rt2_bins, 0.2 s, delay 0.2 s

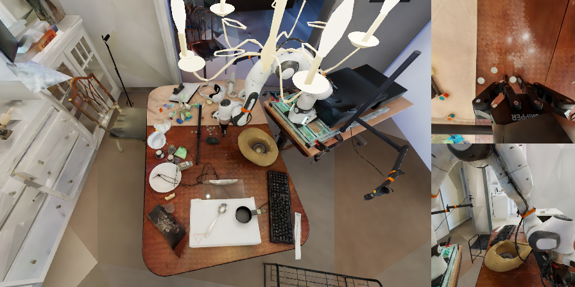R 559 -177 12, 1 0 -100, 27 96 0, 32. Camera 991 578 1195, -24 -49 -84, -90 43 0

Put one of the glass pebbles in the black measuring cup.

0 127 129 129 129 129 128 254
